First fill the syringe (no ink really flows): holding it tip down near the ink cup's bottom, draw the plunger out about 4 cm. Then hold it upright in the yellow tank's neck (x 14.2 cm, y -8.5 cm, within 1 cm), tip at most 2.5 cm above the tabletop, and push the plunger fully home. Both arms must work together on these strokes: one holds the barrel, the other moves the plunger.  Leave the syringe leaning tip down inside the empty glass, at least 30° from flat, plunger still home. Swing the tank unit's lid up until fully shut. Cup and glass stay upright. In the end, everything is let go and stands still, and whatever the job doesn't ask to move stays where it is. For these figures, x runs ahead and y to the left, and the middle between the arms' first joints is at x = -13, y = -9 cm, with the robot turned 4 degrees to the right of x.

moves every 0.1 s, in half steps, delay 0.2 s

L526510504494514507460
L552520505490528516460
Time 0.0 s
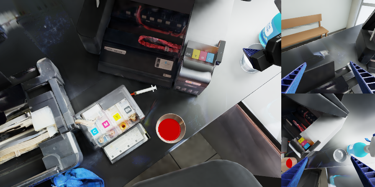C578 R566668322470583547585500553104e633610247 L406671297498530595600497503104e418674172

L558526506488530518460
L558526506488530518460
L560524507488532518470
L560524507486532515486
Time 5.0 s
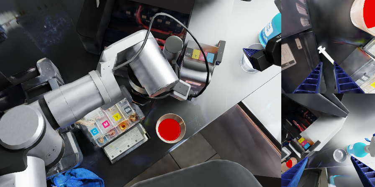C578 R566668322470583547585500553104e633610247 L503726305501600503467503406028e453647264

L504516499501500504500
L500512500
L500512498
L500514500e502492502
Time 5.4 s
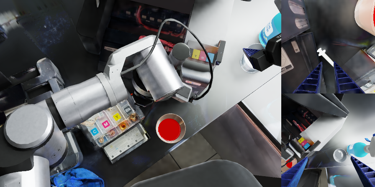C578 R566668322470583547585500553104e633610247 L503729305498600504467503406028e455647264

L500516498e502492502
L497508503
L500504500
hold
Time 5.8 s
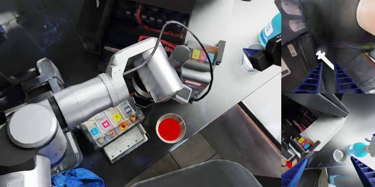C578 R566668322470583547585500553104e633610247 L503732305498600504467503406028e456646264

hold
hold
L500502498500500500472
L500502498500498500472
L500500500500500500486
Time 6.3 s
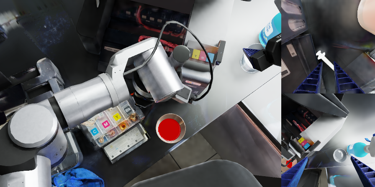C578 R566668322470583547585500553104e633610247 L503732305498600504467503406015e456646264

L500500500500500500492
L500500500500500500492
L500500500500500500492
L494500501500498502492
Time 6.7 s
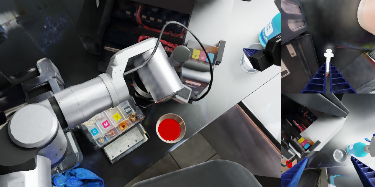C578 R566668322470583547585500553104e633610247 L503732305498600504467503406009e456646264

L489498502
L489498504499498504492
L485498505497498505492
L487498503
L487498503499498504492
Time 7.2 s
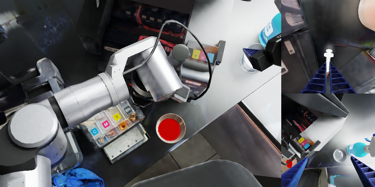C578 R566668322470583547585500553104e633610247 L501732305495600503468501405009e457646264

L491498502e503486505
L495500503e503488503
L495498505
L495498503
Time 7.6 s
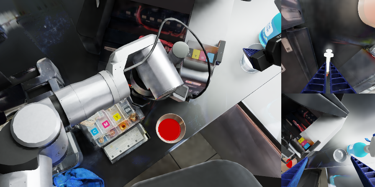C578 R566668322470583547585500553104e633610247 L500732305494600502469500405009e457645265

L497498503
hold
hold
hold
hold
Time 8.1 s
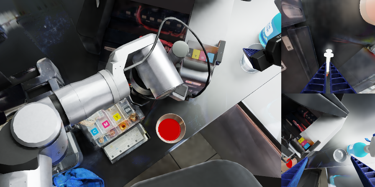C578 R566668322470583547585500553104e633610247 L500732306494600502469500405009e457644265

L498500500500500500517
L498500500500500500517
L500500500500500500512
hold
hold
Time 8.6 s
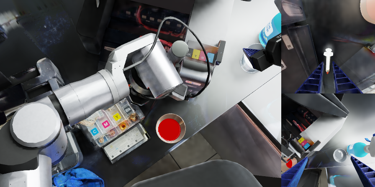C578 R566668322470583547585500553104e633610247 L500732306494600502469500405024e457644265

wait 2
L511498494503504503500
L523496491507506506500
L527498489507508506500
L520500492505506503500
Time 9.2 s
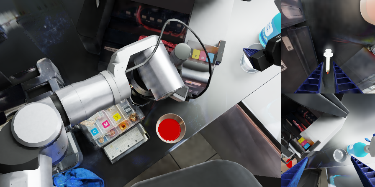C578 R566668322470583547585500553104e633610247 L501731305492600504468502405024e458644265

L516500493503504503500
L509500498
L507500497504502501500
L509502498503502503500
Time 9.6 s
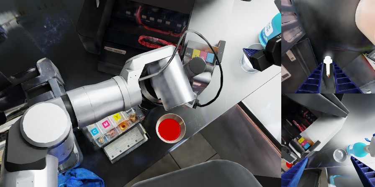C578 R566668322470583547585500553104e633610247 L505731304490599508464504407024e461644265

L513502495503504503500
L513502497503504503500
L507502495
Le503490503
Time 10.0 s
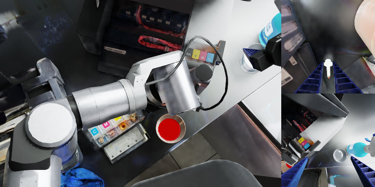C578 R566668322470583547585500553104e633610247 L507732303488599511462506408024e463644265

Le502488502
L499498504
hold
hold
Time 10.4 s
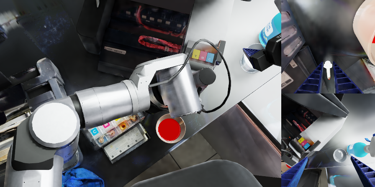C578 R566668322470583547585500553104e633610247 L507732303488599511461506408024e464643265

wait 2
L500500500500500500475
L500500500500500500475
L500500500500500500489
L500500500500500500489
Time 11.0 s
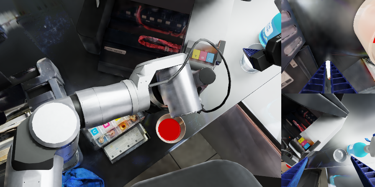C578 R566668322470583547585500553104e633610247 L507732303488599511461506408012e464643265

L500500500502500500489
hold
hold
hold
hold
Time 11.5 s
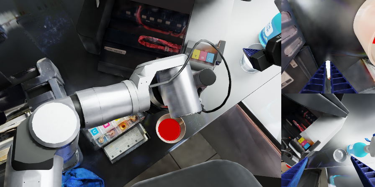C578 R566668322470583547585500553104e633610247 L507732303488599512461506408012e463643265

L502476498501494484490
L507452495502486470490
L510442492502484464490
L515444487500486463490
L511444488501484465490
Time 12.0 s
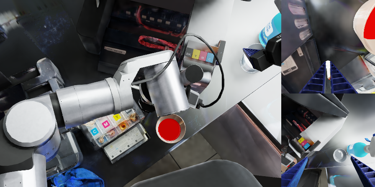C578 R566668322470583547585500553104e633610247 L508725303501599513469513406012e453640265

L513444488502484464490
L513444488502484464490
L510442490501484465490
L511446486502486464490
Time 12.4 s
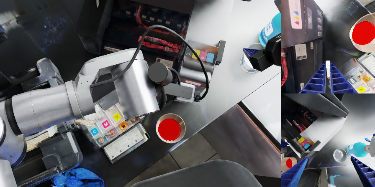C578 R566668322470583547585500553104e633610247 L510713301525596516485520403012e437639261

L511452486502484464490e439526458
L511464480501484465490e444534455
L513468478502484464490
L512478472502484464490
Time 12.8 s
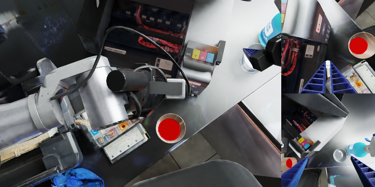C578 R566668322470583547585500553104e633610247 L512702299549584523505524403012e422642252

L513486470501484465490
L514494464501484465490
L514496464502484464490
L515498460500484463490
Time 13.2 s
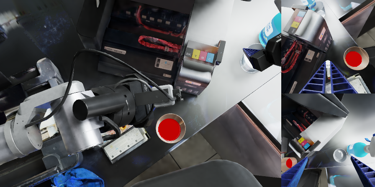C578 R566668322470583547585500553104e633610247 L514698294565569532523522405012e413650240

L514498462499484465490
L514498462501484465490
L512496464501484465490
L507500475498490479490
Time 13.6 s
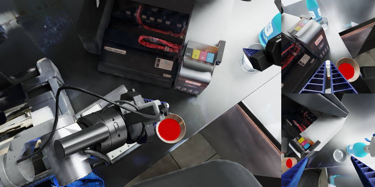C578 R566668322470583547585500553104e633610247 L517697287576549542539516409012e408661225

L504500480498490481490
L508494481501490476490
L509500475499490477490
L505500487499494487490
